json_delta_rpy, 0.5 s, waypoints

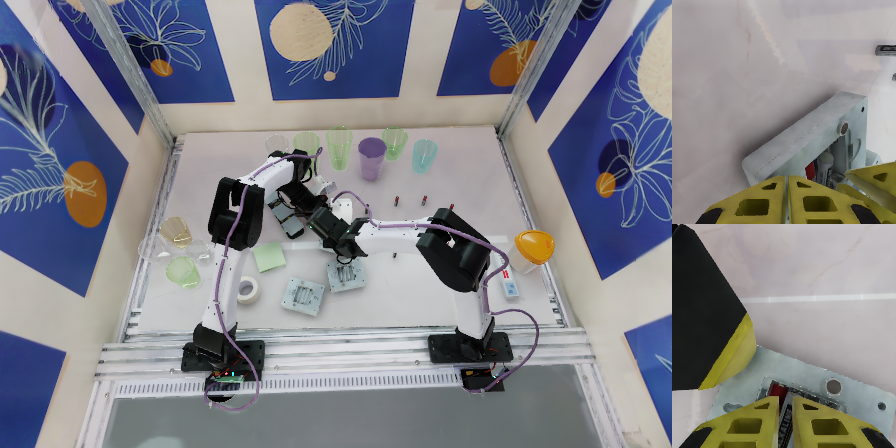R 329 13 51, 65 7 -76, 1 -100 -8, 6. L 364 43 39, -30 -59 -75, -41 -63 66, 0. Camera -203 24 971, 52 -1 -86, -3 -100 -1

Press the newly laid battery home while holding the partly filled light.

{"right": {"position": {"x": -3.1, "y": -4.7, "z": -20.7}, "rotation": {"roll": -2.3, "pitch": 1.6, "yaw": 0.2}, "grip": 0.05}, "left": {"position": {"x": 1.0, "y": 2.8, "z": -7.0}, "rotation": {"roll": 1.3, "pitch": -0.3, "yaw": -0.1}}}
